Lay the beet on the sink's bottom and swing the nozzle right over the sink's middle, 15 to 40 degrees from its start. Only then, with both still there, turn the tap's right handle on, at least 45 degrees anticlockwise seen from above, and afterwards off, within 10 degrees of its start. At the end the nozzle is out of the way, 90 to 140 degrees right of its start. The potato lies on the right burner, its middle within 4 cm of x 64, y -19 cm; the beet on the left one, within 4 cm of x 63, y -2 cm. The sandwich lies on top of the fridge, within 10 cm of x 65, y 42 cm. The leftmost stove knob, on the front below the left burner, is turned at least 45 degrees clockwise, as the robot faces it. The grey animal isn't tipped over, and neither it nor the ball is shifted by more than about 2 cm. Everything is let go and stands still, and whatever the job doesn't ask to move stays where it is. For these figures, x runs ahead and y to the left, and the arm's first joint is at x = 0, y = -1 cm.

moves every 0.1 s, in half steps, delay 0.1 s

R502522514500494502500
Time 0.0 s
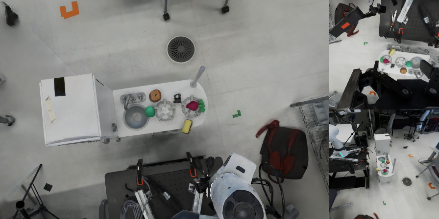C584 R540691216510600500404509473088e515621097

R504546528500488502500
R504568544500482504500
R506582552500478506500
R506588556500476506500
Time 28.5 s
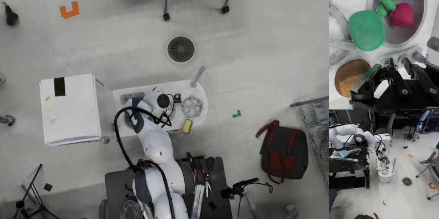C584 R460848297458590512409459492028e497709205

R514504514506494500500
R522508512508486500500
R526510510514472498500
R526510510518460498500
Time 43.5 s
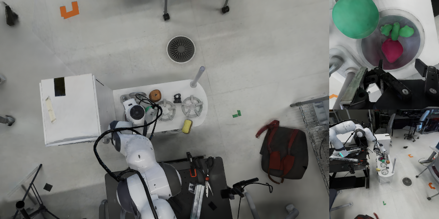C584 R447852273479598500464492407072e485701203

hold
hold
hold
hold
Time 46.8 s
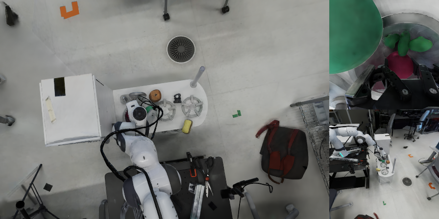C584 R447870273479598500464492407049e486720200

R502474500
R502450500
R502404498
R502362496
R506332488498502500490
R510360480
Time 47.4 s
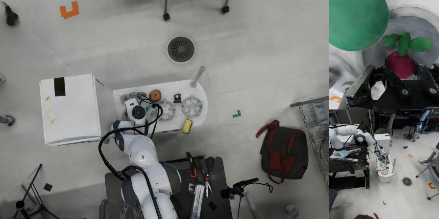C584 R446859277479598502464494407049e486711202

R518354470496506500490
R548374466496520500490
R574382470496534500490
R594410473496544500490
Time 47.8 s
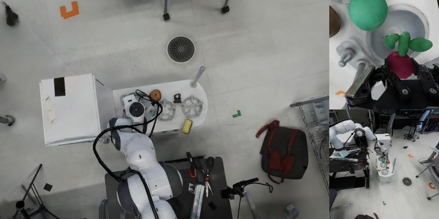C584 R448845278479598503459494409049e486697203

R604436475496548500490
R602460477496550500490
R598478479496552500490
R592486484498554500490
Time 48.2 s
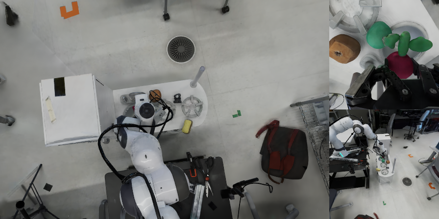C584 R462838280480598507438493422049e491687204

R588488488498554500490
R586488492500554502490e538474504
R586490494500554502490e538478504
R588492496500554502490
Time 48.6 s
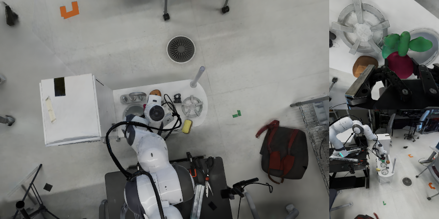C584 R477839281484598512417493445049e495687205

R588494496500554502490
R588500498500554502490
R586508498500552502490
R560506494500538500490
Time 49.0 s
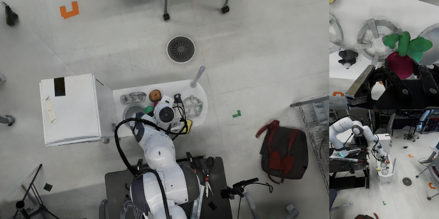C584 R491840283487598516405492469049e499688206

R544522498500528500490
R528530504502522500490
R520538508502518502490
R518538508502516500490
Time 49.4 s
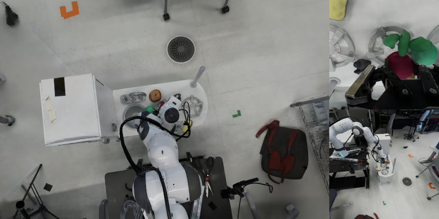C584 R496843283489598516402492480049e500690206

R514534508502512500490
R508528508502508500490
R502522506
R500520504
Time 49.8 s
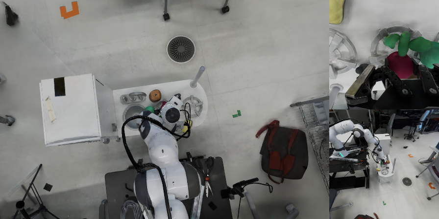C584 R498849284490598517401492485049e500696206

R500518502
R500518500
R500514500
R500510498
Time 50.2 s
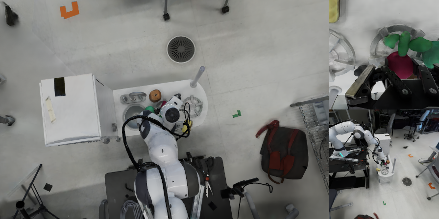C584 R498851286490598518401493486049e500699206

R500506494
R498506490
R498504490
R498504488
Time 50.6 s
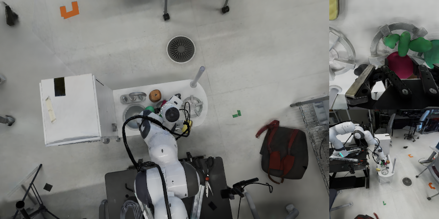C584 R498852287490598518401493486049e500701206

R498504488
R498504488
R498504488
R498504490
R498504490
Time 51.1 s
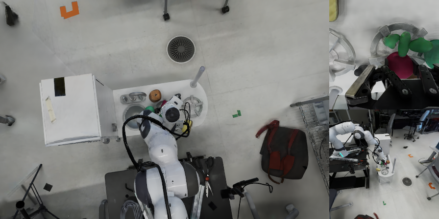C584 R498852286490598518401492487049e500701206

R498502490
R498502492
R500500494
R500500494
R500500494500498500525
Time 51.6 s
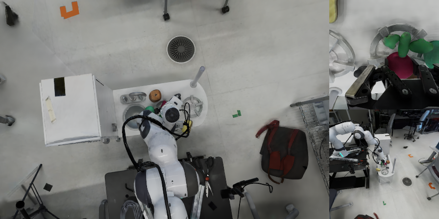C584 R498853286490598518401492487049e499701206

R500500494500498500525
R500500494500498500525
R500496500502498500519
R502488510504498500510
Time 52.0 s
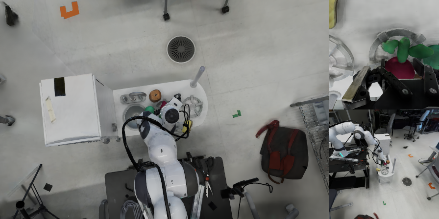C584 R497855283490598516401492487072e499701206

R504484516
R504484514
R502486512
R502490508
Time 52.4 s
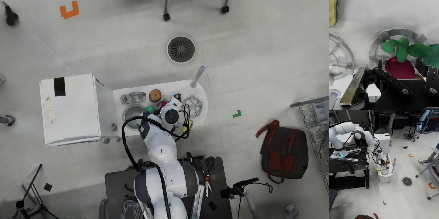C584 R498854284491598518401493486074e499701206

R502494504
hold
hold
R500502496
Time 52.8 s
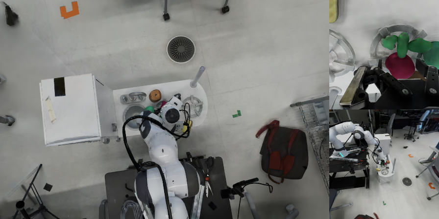C584 R498852286490598519401493486074e500700206

R500474492
R502448488
R484424508510492498505
R466410528522484496505
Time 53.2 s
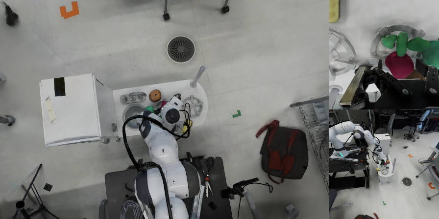C584 R498850286490598520401493485074e500698206

R454428538526480496510
R456456534524482494506
R466482528520484494505
R476498524516486494500
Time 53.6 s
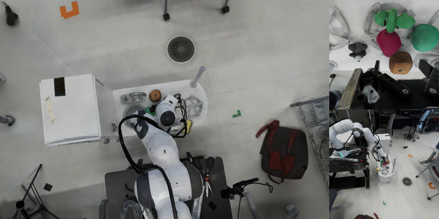C584 R490838293489594533403497476085e501692206

R484506522512488496500
R488510522512490496500
R490512522510492496500
R490514524510494496500
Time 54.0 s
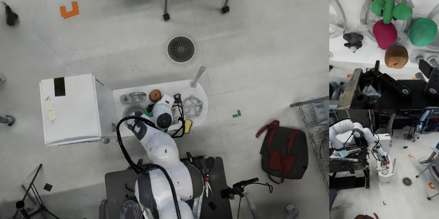C584 R488837295489592536404500471085e502692206

R488516526510494496500
R486516528512494498500
R486516528512494498500
R492516524508494498500
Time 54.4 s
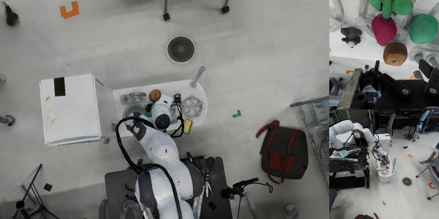C584 R485836297489591540405503468085e502694207

R498518520506496498500
R500516518
R500516516
R500516514
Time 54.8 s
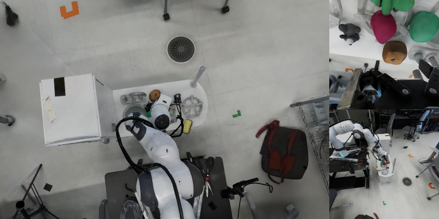C584 R485836297489591541406503467085e502695207

R500516514
R502516512
R502512508
R500506506
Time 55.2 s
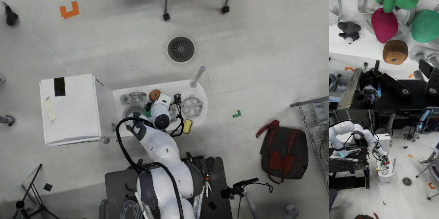C584 R485838299489590542406504466085e502697207

hold
R498496502
R498496500
R498496498
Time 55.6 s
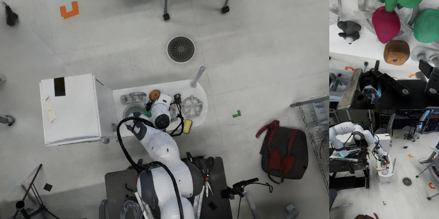C584 R485839300489590543406505466085e502698207

R498498496
R498498496
R498498496
R498498496
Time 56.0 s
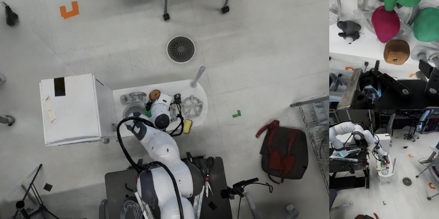C584 R485839300489590543406504467085e502698207

R498498496
R498498496
R500498496
R500498496
R500498496
R500498496
R502498496
R502498496
R502498498
R502496498
R502496498
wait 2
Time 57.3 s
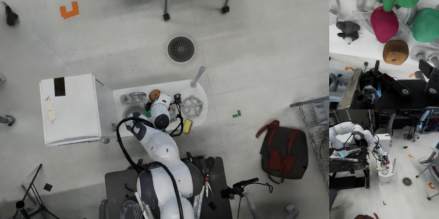C584 R485838299489590542406504467085e502698207

hold
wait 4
R496518510
R494534516
R490554526
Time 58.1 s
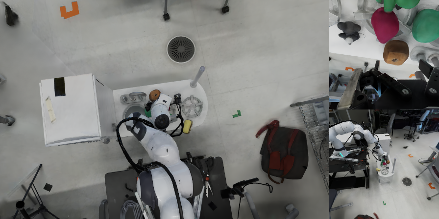C584 R485839299489590542406504467085e502698207

R486570538
R484584546
R482590552
R484586552
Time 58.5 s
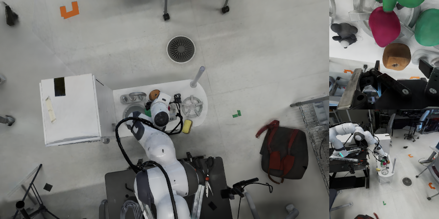C584 R484846301489591540406504467085e498706205

R484580550506500502500
R486560540506500502500
R490542532506500502500
R492528524506500502460
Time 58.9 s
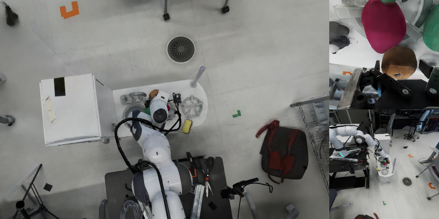C584 R483854305490591540406504467085e495716203

R494520520504500502460
R496516516504500502460
R496516512502500502460
R498514510504500500460
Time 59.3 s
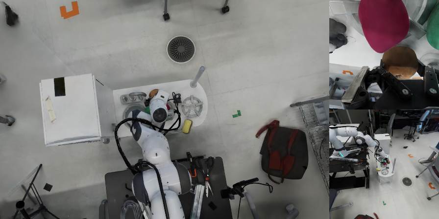C584 R482855307489591541406504467067e495720202

R498512508502500500460
R498510508502500500460
R498508508
R498508506
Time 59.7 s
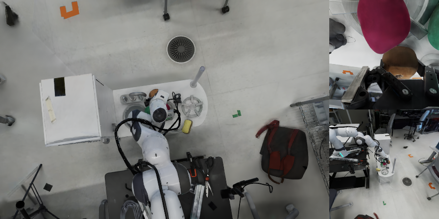C584 R482855307490590541406504467067e495720202

R498508506
R498508506
R502486496
R504464484
R512426466
R520390448
R548372436496496500490
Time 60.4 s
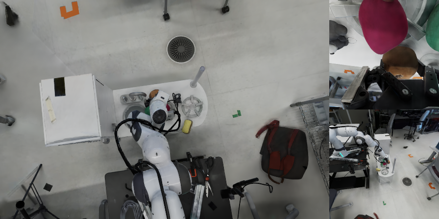C584 R483853305490590543405505469067e496717203

R572364430492494500490
R590390434490494500490
R596418439488494498490
R594444447490492498490
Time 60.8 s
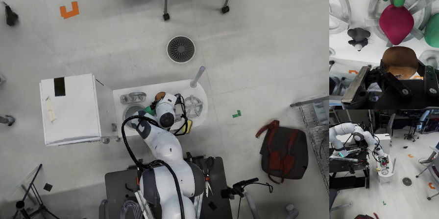C584 R494841299491591540405504470066e505700207

R586464454490492498490
R580474462490492498490
R578476470490492498490
R580476478492492498490
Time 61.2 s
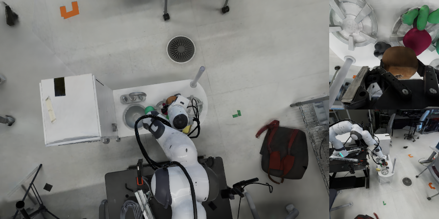C584 R510840293492593535405503470066e515693207

R584474480492492498490e556462490
R586474482492492498490
R590478482492494500490
R590480482492496500490
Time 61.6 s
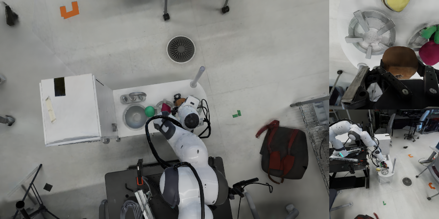C584 R524841290493595530405504468066e522691206

R582480486492496500490
R552478494496494500490
R532492506498494500490
R518506514500492500490
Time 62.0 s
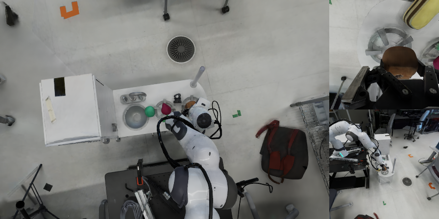C584 R537842286494596526405502469066e528691205

R514516520500492500490
R516522524502492500490
R514516526502494500490
R508514528504494500490
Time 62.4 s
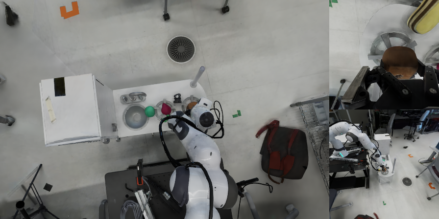C584 R540845285494597523405501469066e529694205

R502512530504494500490
R500510530506494500490
R498510530506494500490
R498512528504494500490
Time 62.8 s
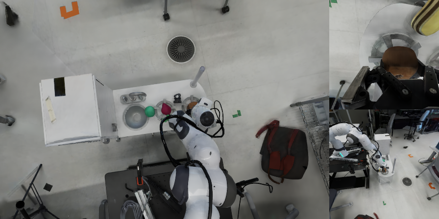C584 R540848285494597523405501469066e529697205

R498512528504494500490
R498508528504494500490
R498504526504494500490
R498502522504494498490
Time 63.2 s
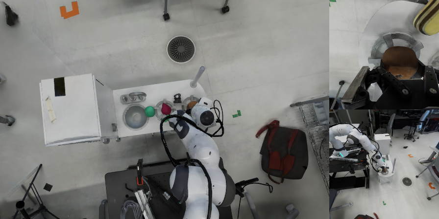C584 R540850287493597523405501468066e529699205

R498500520504494498490
R498500520504494498490
R498500518504496498490
R498500516
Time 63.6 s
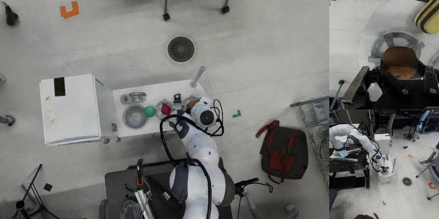C584 R540850288493597523405501468066e529700205

R500500512
R498500508
R498500504
hold
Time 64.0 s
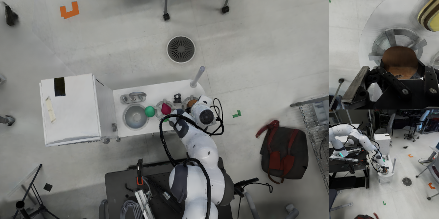C584 R540850289494597524406502467066e528701205

hold
hold
R498498500500500500522
R498498500500500500522
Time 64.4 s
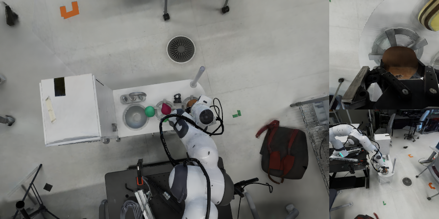C584 R540850289494597524406502466066e528701205

R498498500500500500522
R500498500500500500516
R504496500502500500507
R506494500
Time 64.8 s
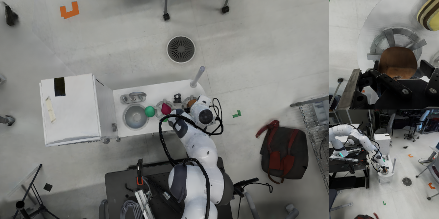C584 R539851289493597524406502466088e528701205

R506494500
R506496500
R504496498
R502496498
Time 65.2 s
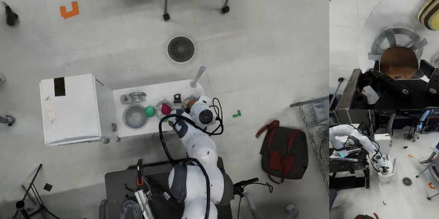C584 R540850289494597525406503466088e528701205

hold
R496498498
R496474490
R498452484
